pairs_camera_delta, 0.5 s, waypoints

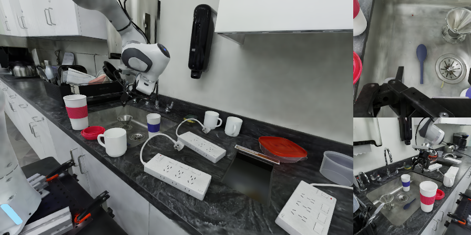R -246 -73 767, -58 56 60, 55 -28 79, 84. Camera 513, 8 -92 -38

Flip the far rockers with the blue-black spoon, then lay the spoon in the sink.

done
